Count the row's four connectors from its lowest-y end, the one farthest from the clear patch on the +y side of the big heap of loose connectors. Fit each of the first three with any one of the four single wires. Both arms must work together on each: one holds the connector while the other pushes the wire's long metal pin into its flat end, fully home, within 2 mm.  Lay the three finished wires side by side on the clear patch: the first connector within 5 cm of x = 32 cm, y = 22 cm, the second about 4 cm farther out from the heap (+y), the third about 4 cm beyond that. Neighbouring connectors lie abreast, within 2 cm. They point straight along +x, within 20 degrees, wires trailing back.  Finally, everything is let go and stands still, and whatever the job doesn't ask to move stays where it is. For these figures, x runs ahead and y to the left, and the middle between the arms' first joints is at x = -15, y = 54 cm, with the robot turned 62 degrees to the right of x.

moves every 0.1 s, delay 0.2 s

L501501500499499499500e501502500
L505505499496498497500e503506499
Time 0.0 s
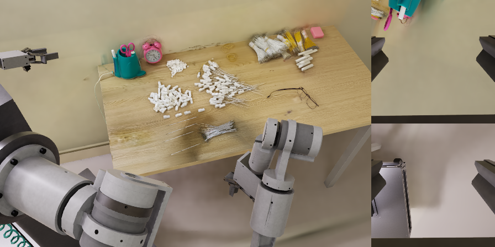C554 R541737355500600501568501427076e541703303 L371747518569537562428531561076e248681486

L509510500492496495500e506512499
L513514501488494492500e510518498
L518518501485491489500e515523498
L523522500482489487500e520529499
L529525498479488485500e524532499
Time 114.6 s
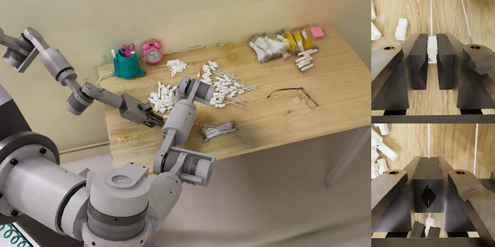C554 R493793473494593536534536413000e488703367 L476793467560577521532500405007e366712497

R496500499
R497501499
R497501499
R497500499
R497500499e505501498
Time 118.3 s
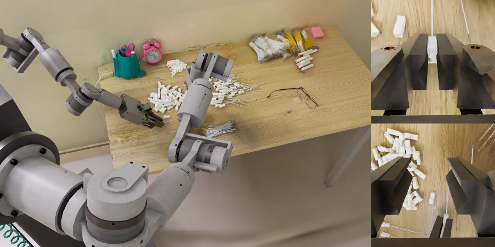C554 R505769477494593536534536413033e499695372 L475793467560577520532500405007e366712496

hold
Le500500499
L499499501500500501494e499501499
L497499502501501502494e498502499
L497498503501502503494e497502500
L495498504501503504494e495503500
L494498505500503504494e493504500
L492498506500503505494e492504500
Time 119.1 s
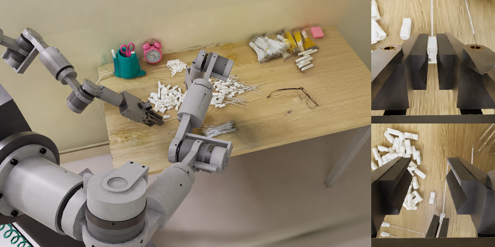C554 R505769477494593536534536413033e499695372 L475792469557579520529504404007e364713497

L491497507501505505494e491505500
L490497507500506506494e490505500
L488497507500506506494e489506499
L487497507499507506494e488506499
L486497507499508506494e487506499
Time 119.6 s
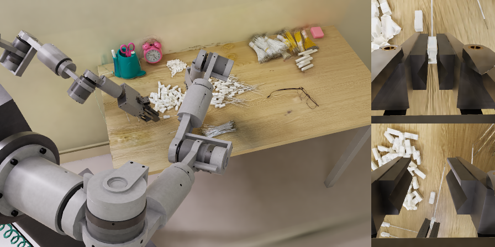C554 R505769477494593536534536413033e499695372 L470790473551585516518507402007e360715496

L486496507499508506494e487506498
L485495507498509505494e487506498
L484495507497510504494e485507499
L484495507498511504494e485506498
L484495507498511503494e486506497
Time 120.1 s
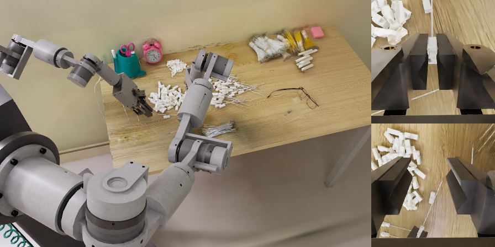C554 R505769477494593536534536413033e499695372 L463788476544590505498506400007e353718496

L484493507497512502494e485506497
L483493507497512501494e485506497
L484493507497511500494e485506496
L484493507497511500494e486505496
L485493506497511499494e487505496
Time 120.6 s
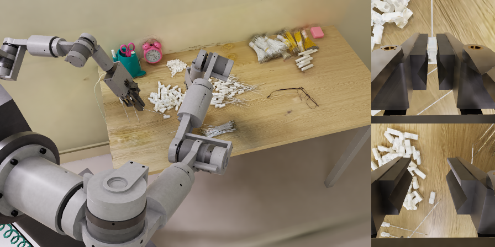C554 R505769477494593536534536413033e499695372 L454784481541591492475502403007e345721494

L486492506498510498494e486505496
L486493506498509497494e486504496
L487493506499509497494e487504496
L488494506499508497494e490503497
L490494505499507497494e491503497
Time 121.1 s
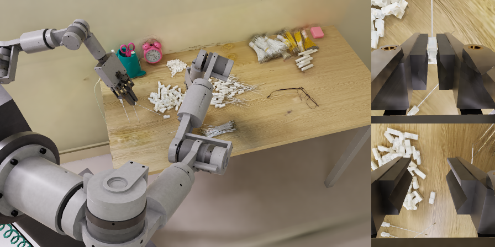C554 R505769477494593536534536413033e499695372 L447780484542589481456501410007e339724492

L491495504499506497494e493502497
L493496504499505498494e494502498
L495497503500503499494e496501499
L497498501e497501499
Le498501499
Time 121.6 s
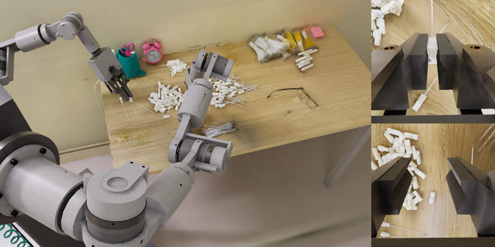C554 R505769477494593536534536413033e499695372 L443777486544587475447503415007e335725491

hold
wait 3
L499502501500502500494e499500501
L495507503501505501494e500499504
L490512506501509502494e501497507
L485515509502512503494e502496510
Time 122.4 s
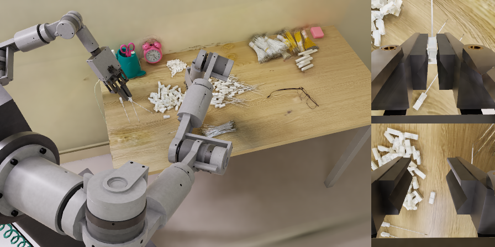C554 R505769477494593536534536413033e499695372 L442778486542587474443503418007e335724492

L482517511502515504494e503495513
L479518512501517504494e504494515
L479516513500518503494e503493515
L479513512500518501494e503493515
L480510512499516501494e502493514
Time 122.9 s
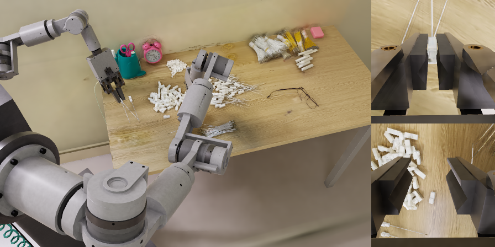C554 R505769477494593536534536413033e499695372 L431788491528590466421501439007e336722498

L481508510498514501494e503494513
L485504508497512499494e502494511
L489503506498509499494e501496508
L494501504499505500494e502497505
L498500501e502499502
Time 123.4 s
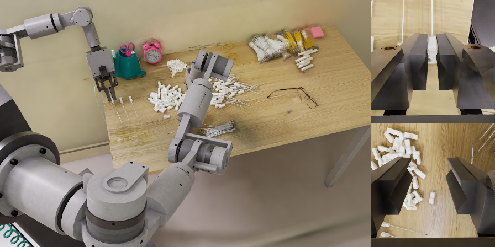C554 R505769477494593536534536413033e499695372 L422791496519589457408500461007e337719504

hold
hold
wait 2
L500501500500500500508
L500502500
L500503500
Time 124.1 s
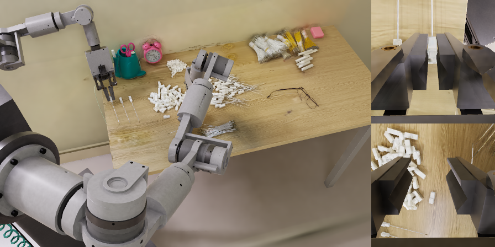C554 R505769477494593536534536413033e499695372 L422792496517588457407500462007e338719505

L500503500
L500503500
L500503500
L500503500
L500503500
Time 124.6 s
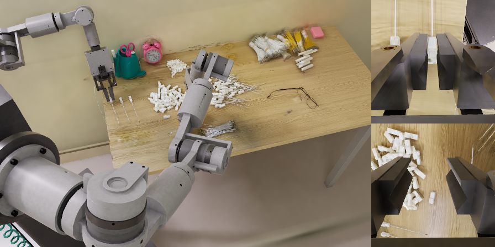C554 R505769477494593536534536413033e499695372 L421793497517588457407500462008e338719505

L500503500
L500502500
L500502500
L500503500
L500503500
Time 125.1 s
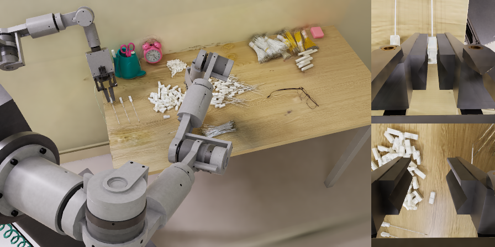C554 R505769477494593536534536413033e499695372 L422794497517588457407500462008e338719504

L500503500
L500503500
L500503500
L500504500
L500504500
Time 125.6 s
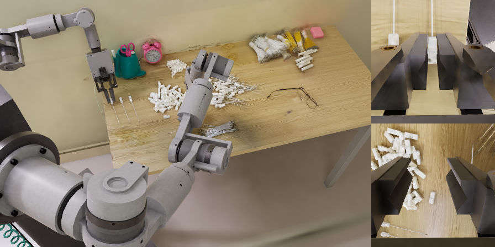C554 R505769477494593536534536413033e499695372 L422795497517588457407500462008e338719504

L500503500
L500503500
L500503500
L500503500
L500500500
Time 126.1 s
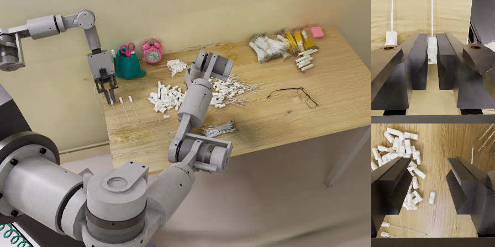C554 R505769477494593536534536413033e499695372 L422797497517588457407500462008e338719504

L500500500
hold
hold
L500499500500500500523
L500498500500500500523
L500489500500500500517
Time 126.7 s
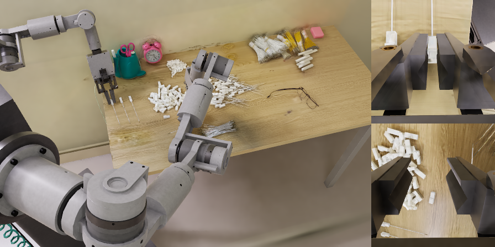C554 R505769477494593536534536413033e499695372 L422797497518588457407500462013e338719504

L500480500
L504473491
L508469482
L510468478
L510469478
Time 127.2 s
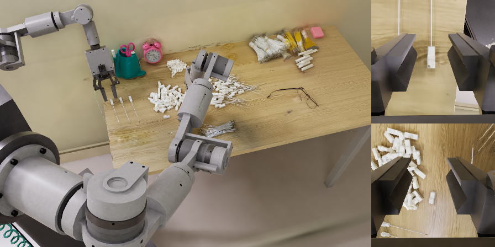C554 R505769477494593536534536413033e499695372 L423787493517588457408500462029e339719504

L506482488
L501495497
hold
hold
hold
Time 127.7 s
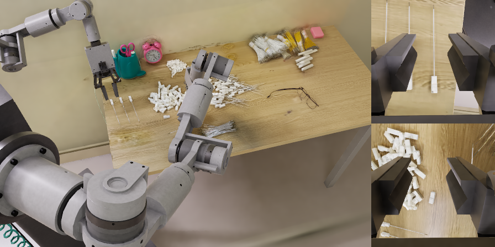C554 R505769477494593536534536413033e499695372 L426778487518588456407500462029e342719503

hold
hold
hold
hold
hold
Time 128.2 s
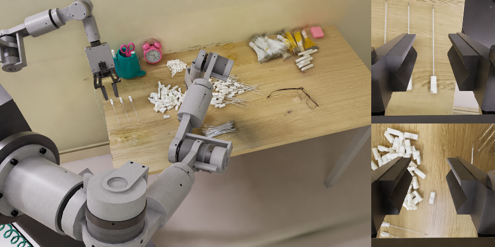C554 R505769477494593536534536413033e499695372 L426778487518588456407500462029e341719503

hold
hold
hold
hold
hold
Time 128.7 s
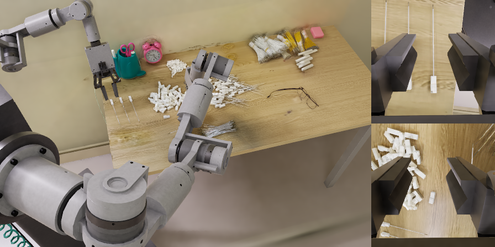C554 R505769477494593536534536413033e499695372 L426778487518588456407500462029e341719503

hold
hold
hold
hold
hold
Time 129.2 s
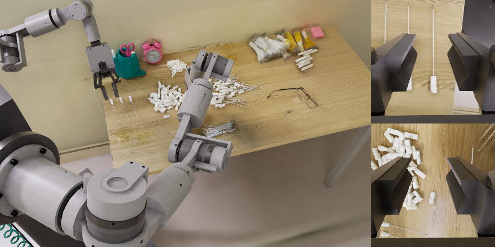C554 R505769477494593536534536413033e499695372 L426778487518588456407500462029e341719503

done
